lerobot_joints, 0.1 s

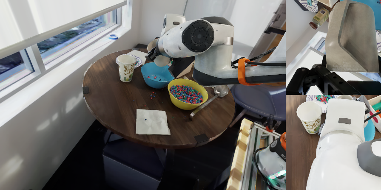R joints -78 -44 82 -137 -32 165 49, 613 3 191, 60 -63 -50, 30 75 -59, 79. Camera 317 584 471, 38 -66 -65, -81 -57 12
{"j1.pos": -77.6, "j2.pos": -44.3, "j3.pos": 82.3, "j4.pos": -137.2, "j5.pos": -31.9, "j6.pos": 164.9, "j7.pos": 49.3, "grip.pos": 89}

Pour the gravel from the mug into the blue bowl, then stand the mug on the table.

{"j1.pos": -76.7, "j2.pos": -43.8, "j3.pos": 81.4, "j4.pos": -137.5, "j5.pos": -32.7, "j6.pos": 162.8, "j7.pos": 47.0, "grip.pos": 43}
